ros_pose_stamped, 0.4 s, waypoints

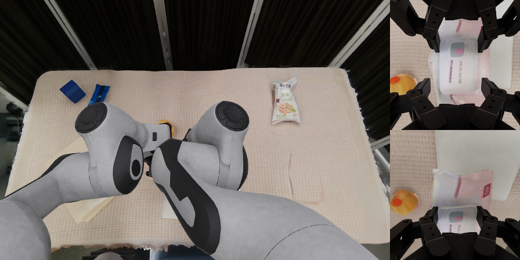R 343 -6 171, -1 31 -95, -100 -2 0, 56. L 346 57 175, 1 -30 -95, -100 -3 0, 74. Camera 162 -36 873, 37 0 -93, -1 -100 0
right_pose: {position: {x: 0.3430, y: -0.0063, z: 0.1712}, orientation: {x: -0.704, y: 0.693, z: 0.110, w: 0.108}}
right_gripper: {position: 0.0560}
left_pose: {position: {x: 0.3462, y: 0.0574, z: 0.1748}, orientation: {x: 0.709, y: -0.689, z: 0.108, w: 0.106}}
left_gripper: {position: 0.0743}

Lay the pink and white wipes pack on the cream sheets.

right_pose: {position: {x: 0.3427, y: -0.0062, z: 0.1712}, orientation: {x: -0.703, y: 0.694, z: 0.111, w: 0.108}}
right_gripper: {position: 0.0158}
left_pose: {position: {x: 0.3436, y: 0.0573, z: 0.1751}, orientation: {x: 0.708, y: -0.690, z: 0.109, w: 0.104}}
left_gripper: {position: 0.0159}
